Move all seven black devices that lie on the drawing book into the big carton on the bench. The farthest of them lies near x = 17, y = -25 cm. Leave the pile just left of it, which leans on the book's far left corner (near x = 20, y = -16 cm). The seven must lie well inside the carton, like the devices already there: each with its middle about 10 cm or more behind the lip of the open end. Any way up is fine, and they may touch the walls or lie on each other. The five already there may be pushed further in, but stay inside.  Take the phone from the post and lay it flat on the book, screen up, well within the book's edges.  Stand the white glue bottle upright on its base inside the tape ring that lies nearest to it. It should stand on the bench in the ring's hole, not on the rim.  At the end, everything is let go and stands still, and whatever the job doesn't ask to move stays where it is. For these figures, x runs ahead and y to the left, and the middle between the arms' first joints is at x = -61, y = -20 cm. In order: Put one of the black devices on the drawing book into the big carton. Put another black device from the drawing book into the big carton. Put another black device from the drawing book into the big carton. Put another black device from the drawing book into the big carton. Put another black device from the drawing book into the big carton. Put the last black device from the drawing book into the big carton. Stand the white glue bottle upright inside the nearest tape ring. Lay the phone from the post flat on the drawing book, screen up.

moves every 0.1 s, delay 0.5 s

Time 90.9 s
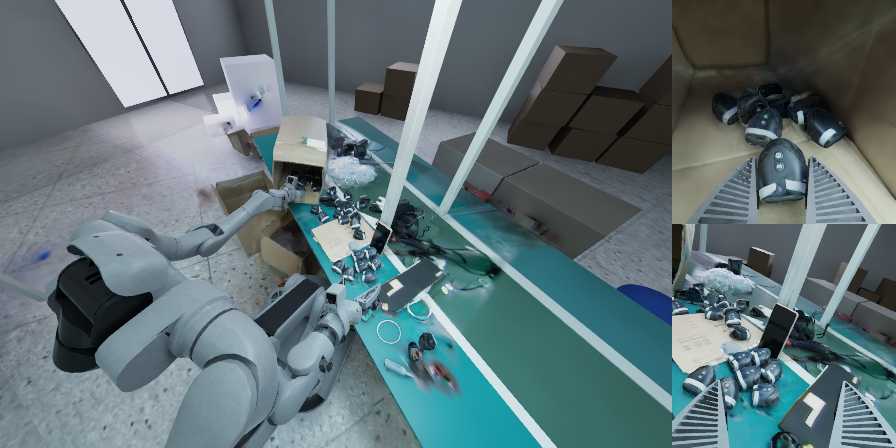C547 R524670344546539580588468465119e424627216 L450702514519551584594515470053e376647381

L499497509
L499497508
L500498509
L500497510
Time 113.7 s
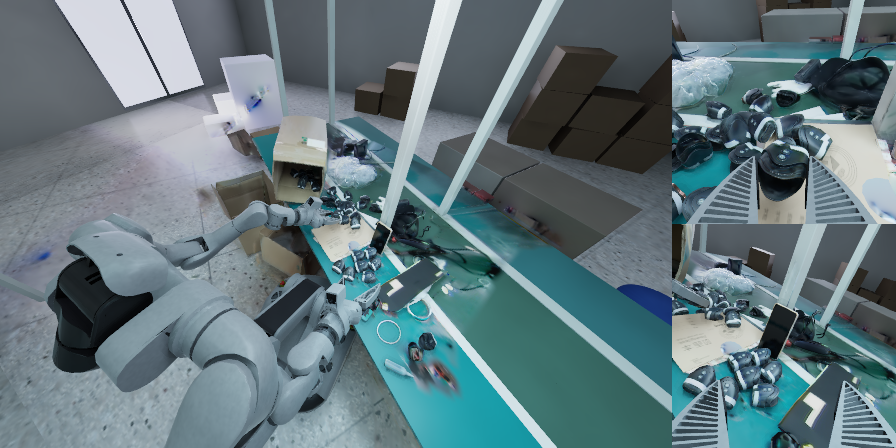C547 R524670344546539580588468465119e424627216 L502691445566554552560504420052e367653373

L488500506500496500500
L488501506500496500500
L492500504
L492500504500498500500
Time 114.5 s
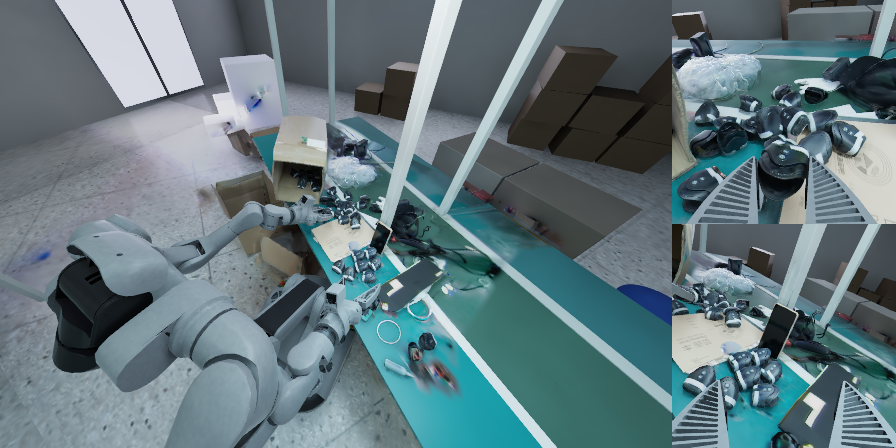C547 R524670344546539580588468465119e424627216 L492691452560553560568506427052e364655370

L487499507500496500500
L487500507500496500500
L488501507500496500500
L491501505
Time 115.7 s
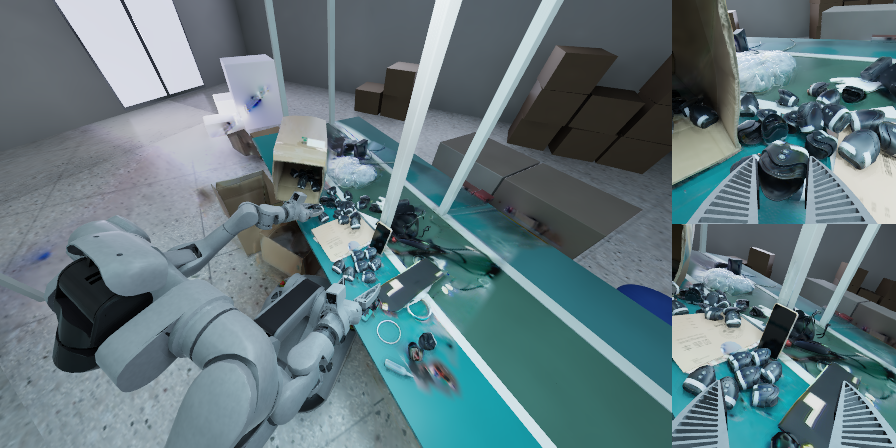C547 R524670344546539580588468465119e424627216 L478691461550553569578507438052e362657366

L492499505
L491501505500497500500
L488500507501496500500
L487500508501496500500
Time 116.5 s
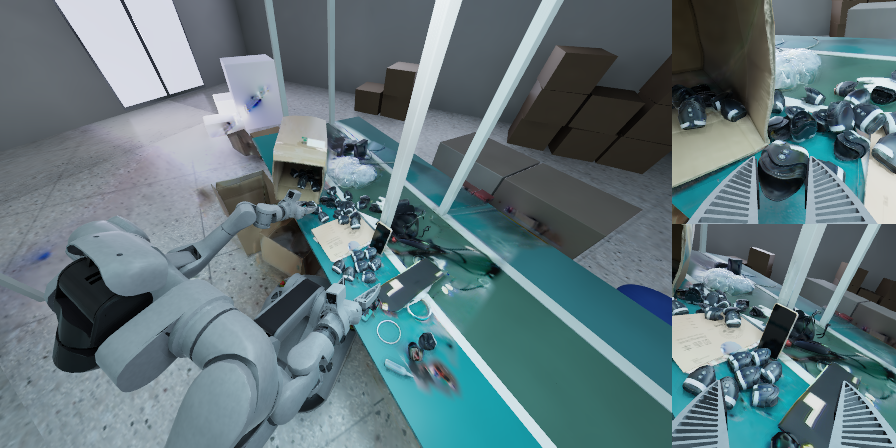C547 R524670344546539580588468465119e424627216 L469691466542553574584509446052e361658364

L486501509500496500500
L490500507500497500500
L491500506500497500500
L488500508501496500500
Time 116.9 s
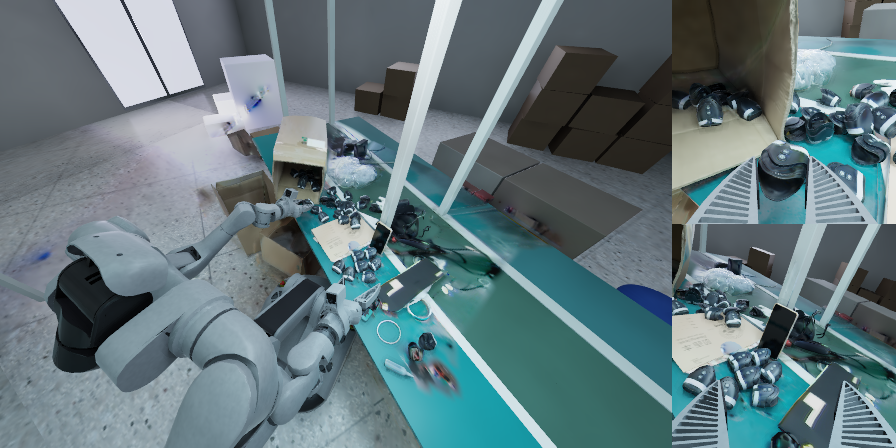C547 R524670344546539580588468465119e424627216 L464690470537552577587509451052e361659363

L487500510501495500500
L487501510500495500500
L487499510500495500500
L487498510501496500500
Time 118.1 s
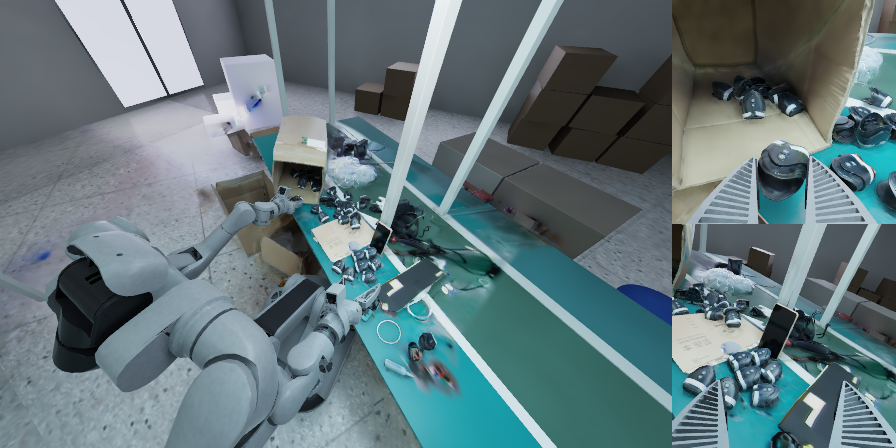C547 R524670344546539580588468465119e424627216 L450692479524552582593512465052e362659362

L490500514501495500500
L491499514501496500500
L493499510500497500500
L494499511500496500500e510501501
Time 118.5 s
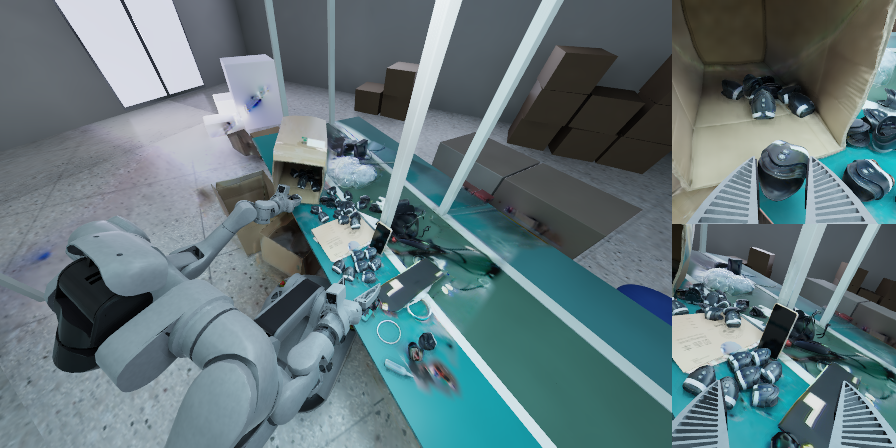C547 R524670344546539580588468465119e424627216 L446693483520552583594512469052e363659363

L495500513501496500500e512501502
L499503513500497500500
L498502515500497500500
L497500515501497499500
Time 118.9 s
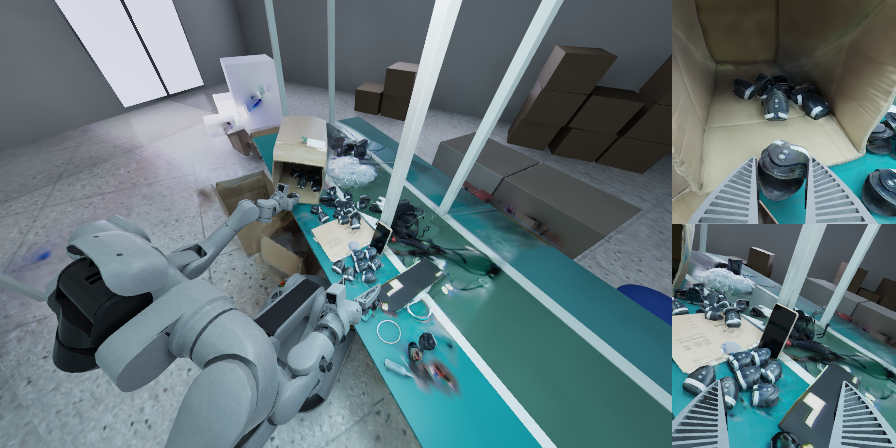C547 R524670344546539580588468465119e424627216 L443694488515551584596513475052e365659364

L497500515501497499500
L497501515500496500500
L497500515500496500500
L498499511
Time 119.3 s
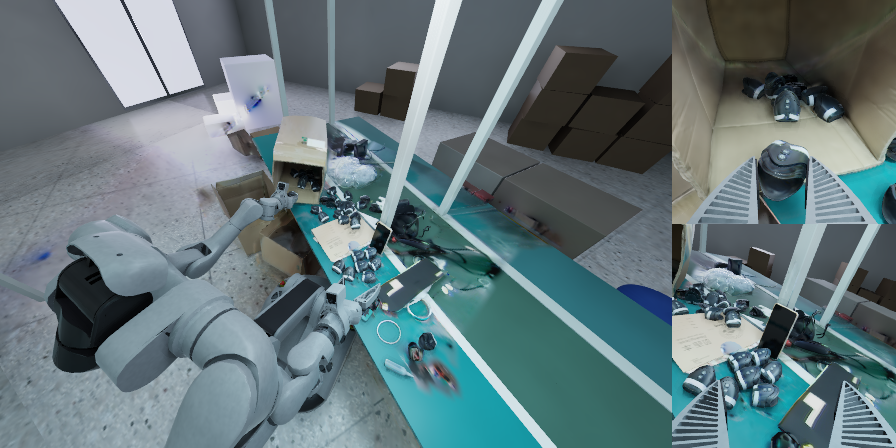C547 R524670344546539580588468465119e424627216 L440695493511551585597514479052e368658366

L498499512
L498499514501498500500
L498498516e511496507
L500498516501498500500
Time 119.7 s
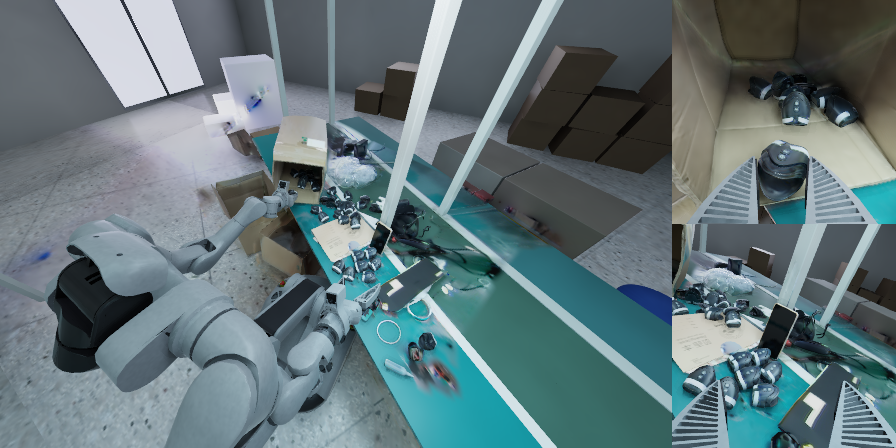C547 R524670344546539580588468465119e424627216 L439697498507551585598514484052e371657368

L500499515
L500499516500498499500
L498498516
L499497517501498500500
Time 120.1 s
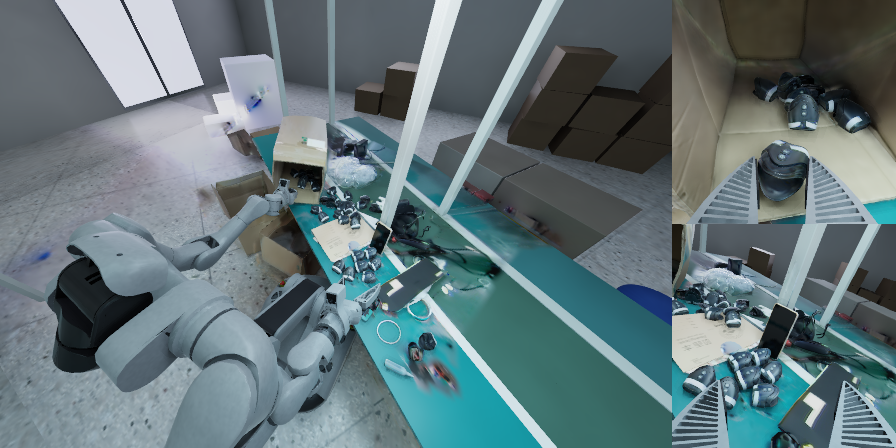C547 R524670344546539580588468465119e424627216 L437698503504551586598515486052e373655371

L499497513
L501497512
L501497514
L500496516
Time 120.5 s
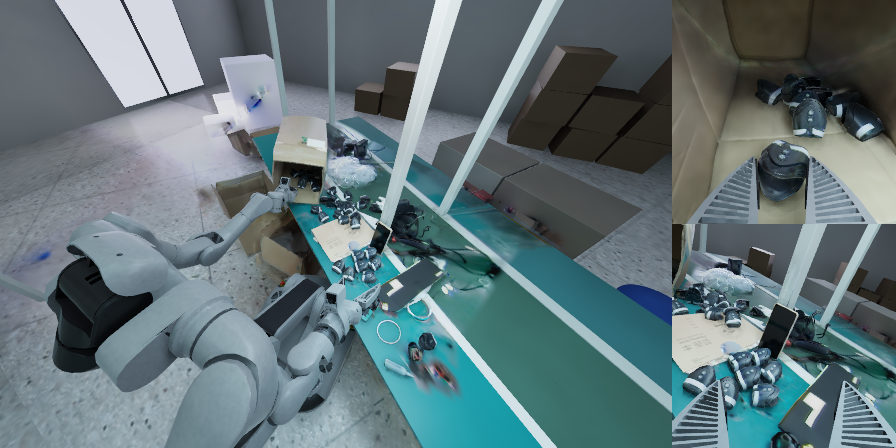C547 R524670344546539580588468465119e424627216 L437699509502551586598515489052e377653374

L499496517
L500496517
L500495517
L500495516
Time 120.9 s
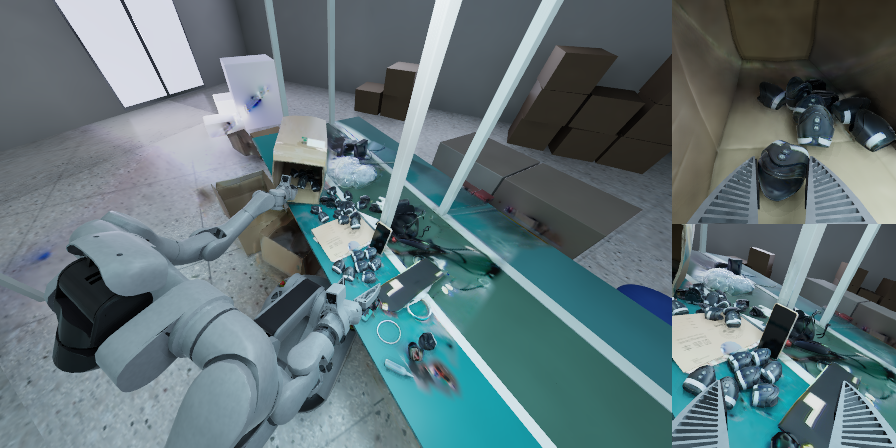C547 R524670344546539580588468465119e424627216 L436699514501551586598515490052e379650378

L499495515
L499495513
L500495512
L500496511
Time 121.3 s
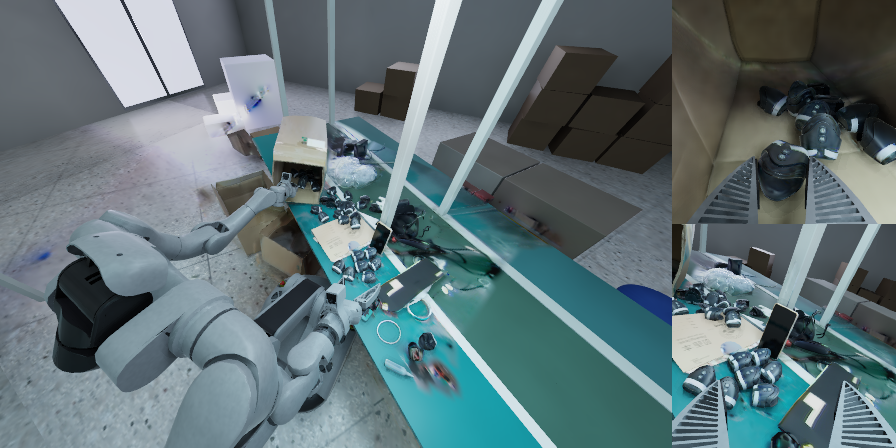C547 R524670344546539580588468465119e424627216 L436699519501551586598515490052e380647382

L500496510
L500496510
L500496509
L500496508
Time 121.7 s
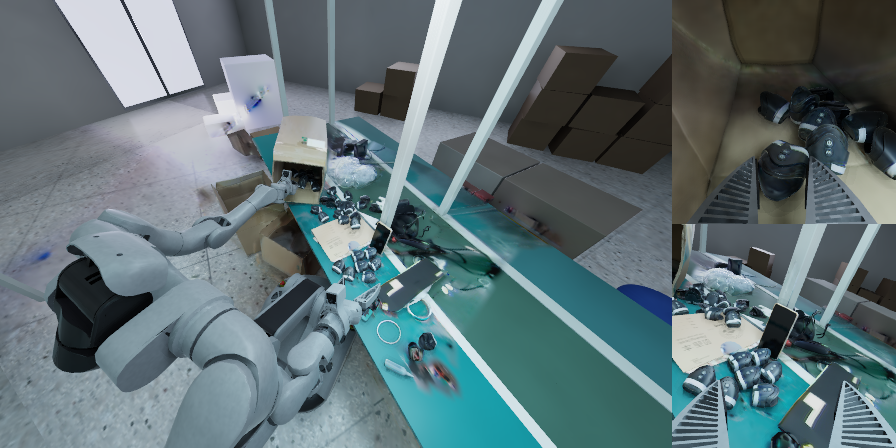C547 R524670344546539580588468465119e424627216 L436699524501551586598515490052e382643385

L500496507
L500496507
L500496507
L500496507
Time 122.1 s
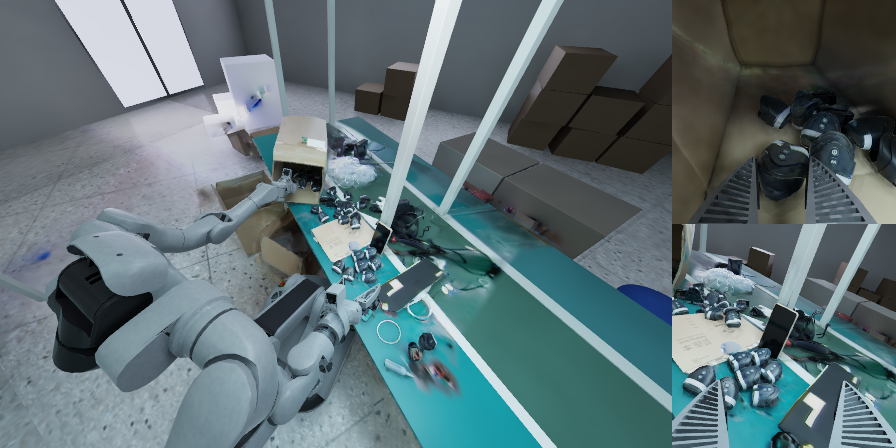C547 R524670344546539580588468465119e424627216 L436699528501551586598515490052e384640388

L500496507
L501496505
L501496505
L501497506
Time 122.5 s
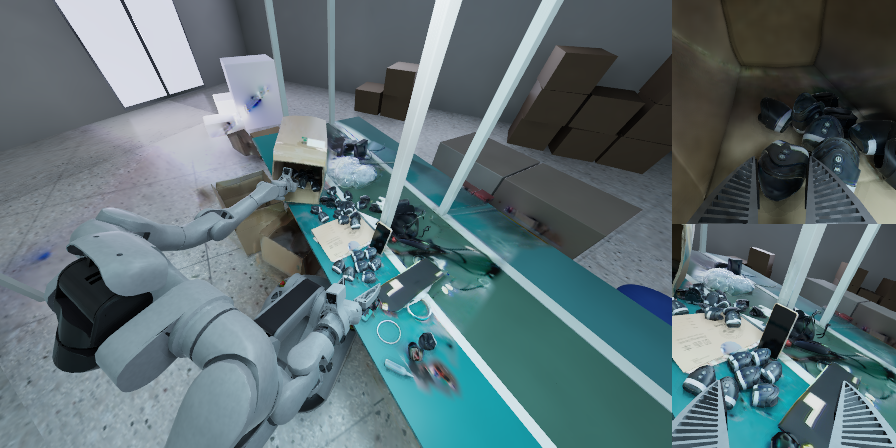C547 R524670344546539580588468465119e424627216 L435699530501551586598515490052e385637389

L501497507
L502496506
L502496506
L502496504
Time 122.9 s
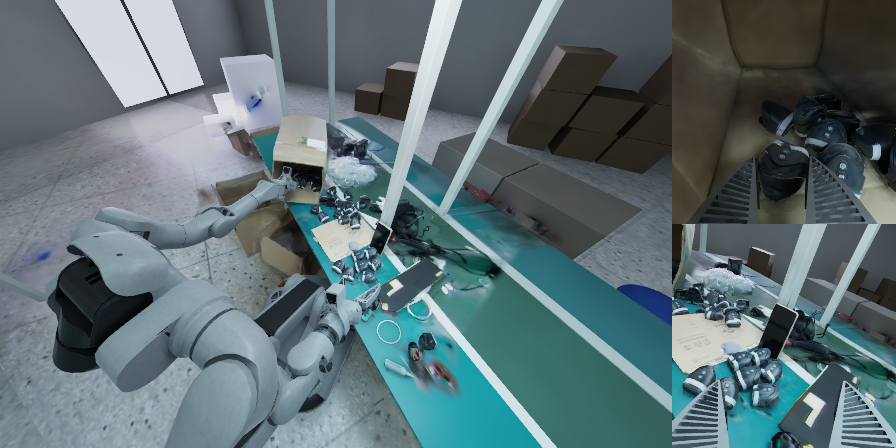C547 R524670344546539580588468465119e424627216 L435699532501551586598515490052e386635391

L502496502
L502497501
L502497501
L502497501
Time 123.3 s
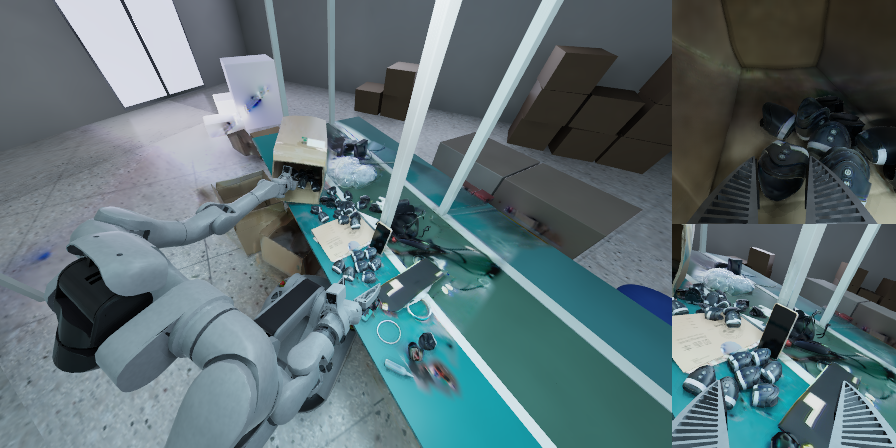C547 R524670344546539580588468465119e424627216 L435699534500551586598515490052e387633392

L502498501
L502499501
L501500500
hold
hold
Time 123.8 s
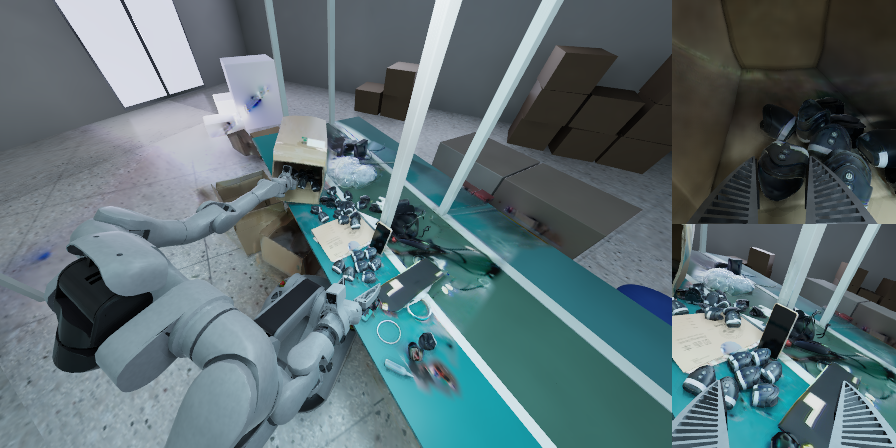C547 R524670344546539580588468465119e424627216 L435698534501551586598515490052e387632393

hold
hold
L499501500499500500517
L499501500499500500517
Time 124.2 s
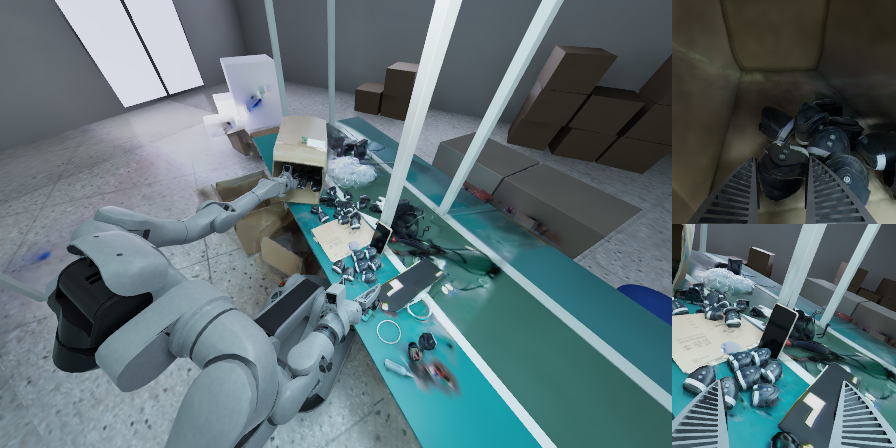C547 R524670344546539580588468465119e424627216 L435698535501550586598515490052e388632393

L500500500500500500511
hold
hold
hold
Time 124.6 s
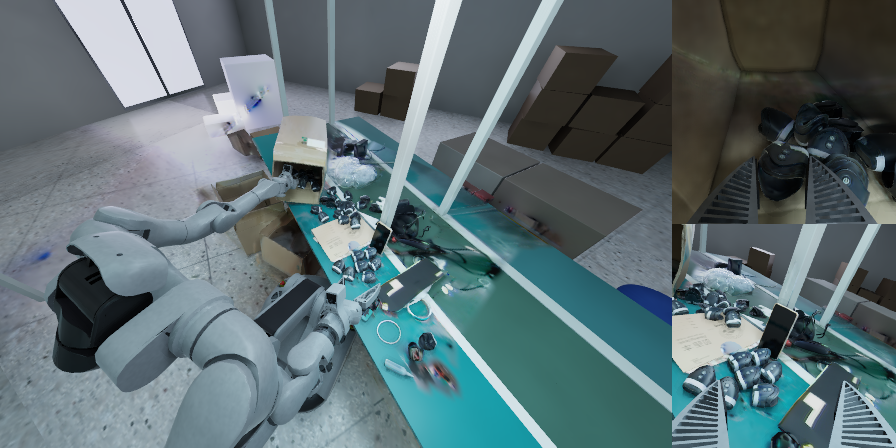C547 R524670344546539580588468465119e424627216 L435698535501550586598515490055e388632393

hold
L500497495
L500495489
L499498485
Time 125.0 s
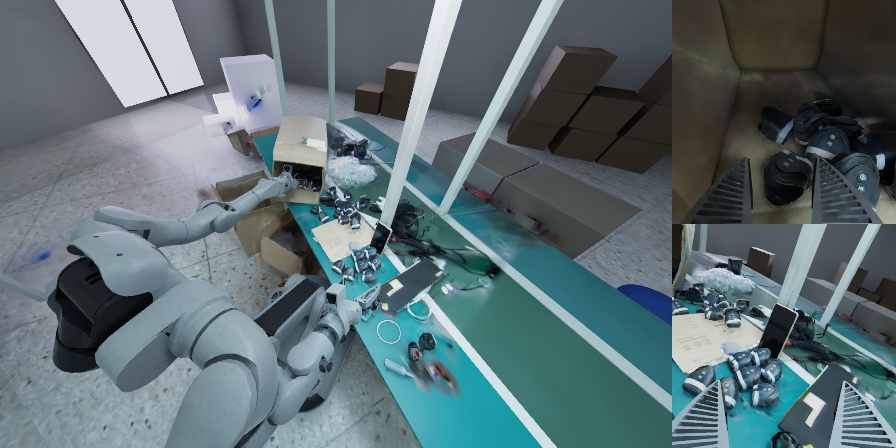C547 R524670344546539580588468465119e424627216 L435698535501551586598515490067e387632393

L499500484
L499499484
L499499485
L499498485
L499498485
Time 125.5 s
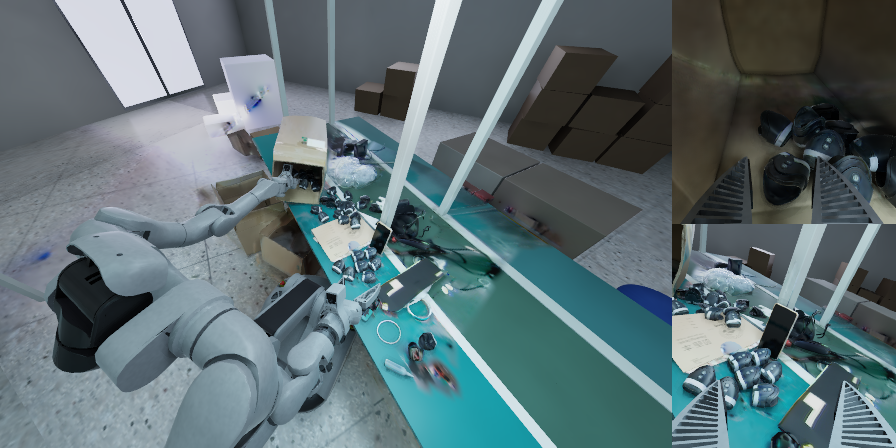C547 R524670344546539580588468465119e424627216 L436695532501550587598515490067e386635391

L499500489
L500501488
L502501486499501500500
L503501484
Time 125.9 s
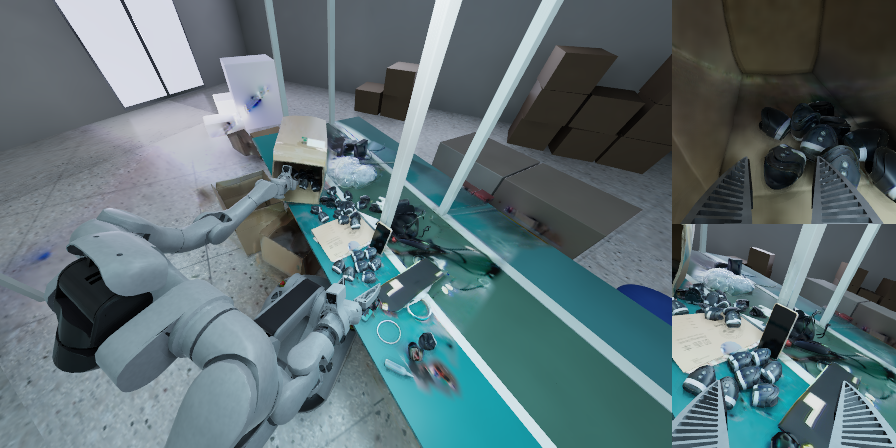C547 R524670344546539580588468465119e424627216 L436693527501550587598515490067e383641387

L501501484499502500500
L502501483
L501501484
L501501484499501500500
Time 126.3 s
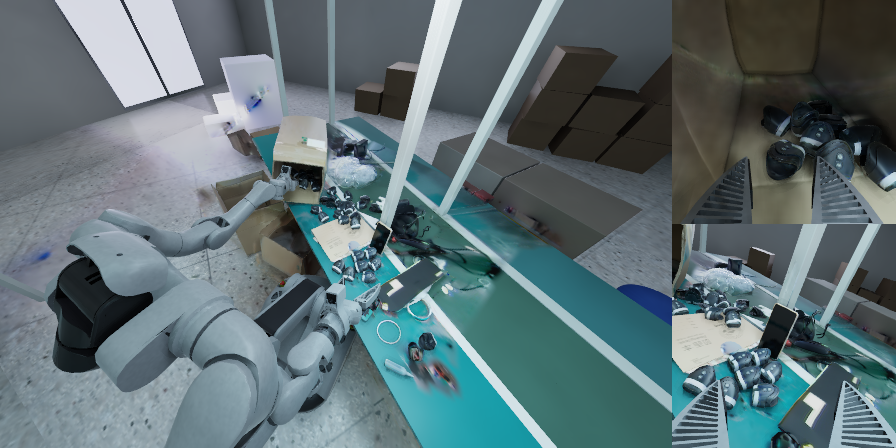C547 R524670344546539580588468465119e424627216 L436691522501550587598515490067e381644384

L502501484
L501502488499501500500
L502502488499502500500
L502502486499503500500
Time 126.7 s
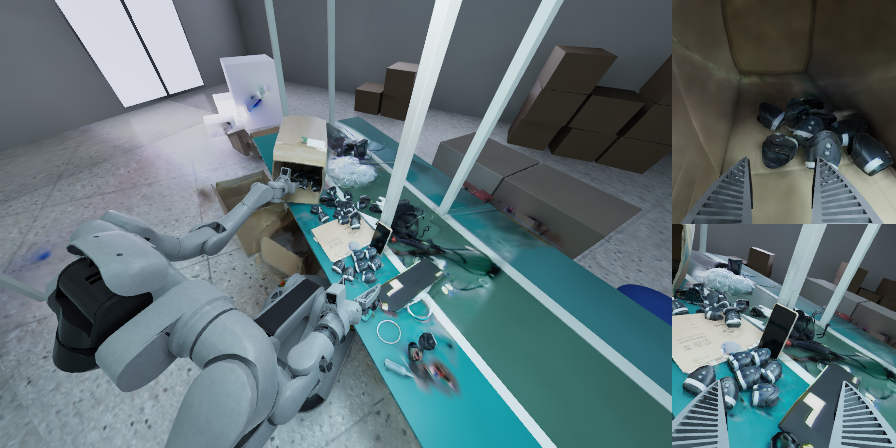C547 R524670344546539580588468465119e424627216 L438690516503550587598515488067e378648380

L501502484
L502502484499502500500
L503502484499502500500
L502503484499502500500
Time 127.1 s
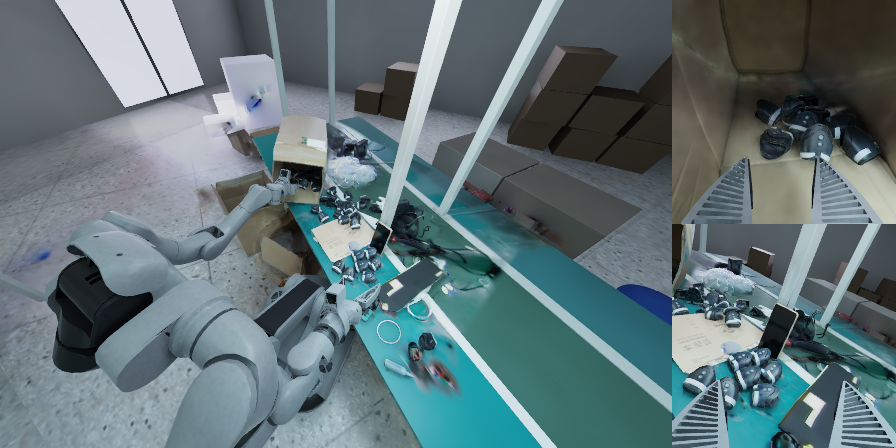C547 R524670344546539580588468465119e424627216 L439689511505550586598515486067e377651377

L502503484500503500500
L502502484
L502503488
L504503488499502500500
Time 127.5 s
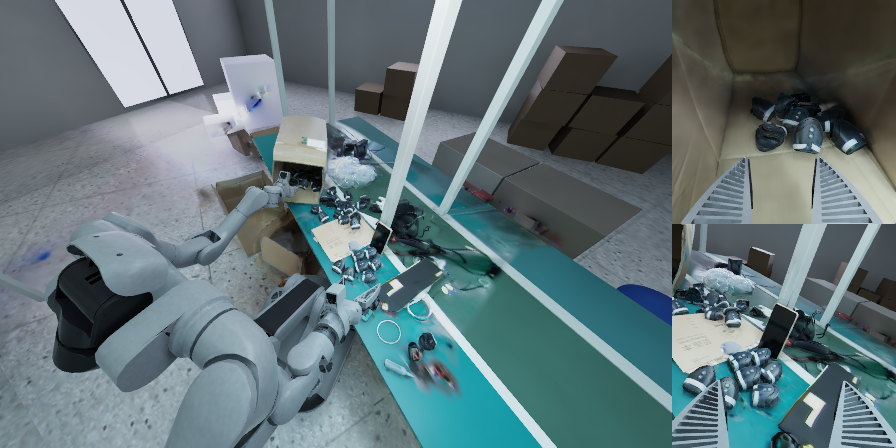C547 R524670344546539580588468465119e424627216 L440689506508550586597515483067e374653374

L506503486499503500500
L506503484499504501500
L506503484499504501500
L506502484499503500500
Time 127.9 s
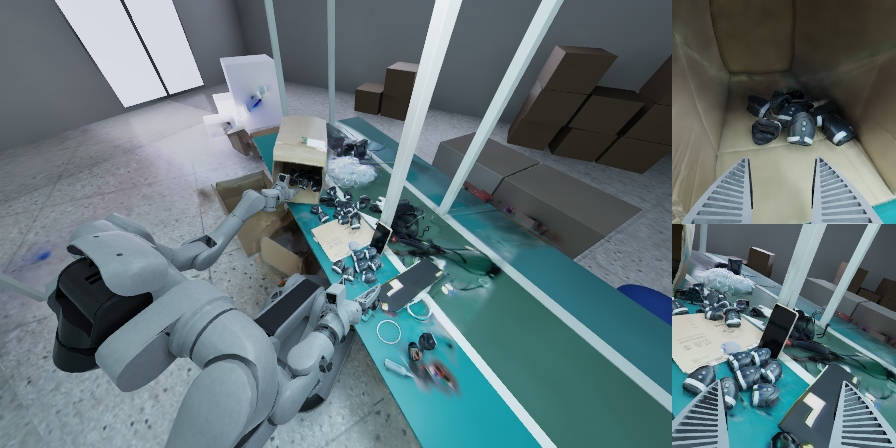C547 R524670344546539580588468465119e424627216 L440688500510550586597515480067e371656370

L507502484499503500500
L507503484499504500500
L506503484499504500500
L504503488
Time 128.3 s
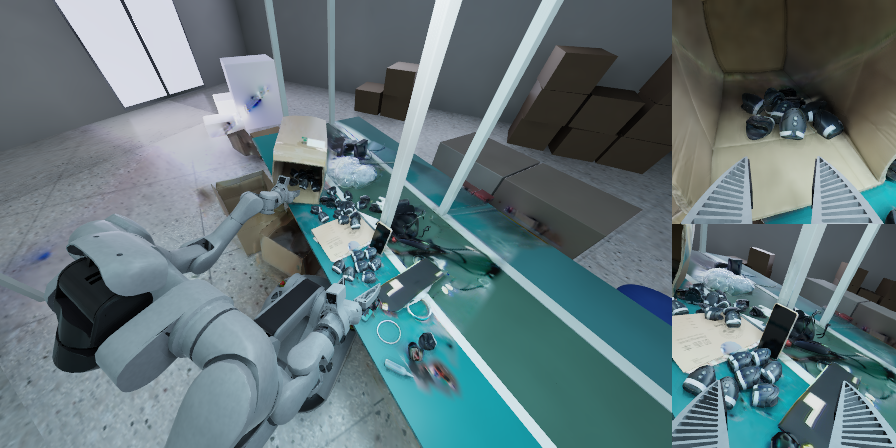C547 R524670344546539580588468465119e424627216 L442688496513550586596515477067e370657368

L506503489499503500500
L509503487499504500500
L510503486499504500500
L510503486499504500500
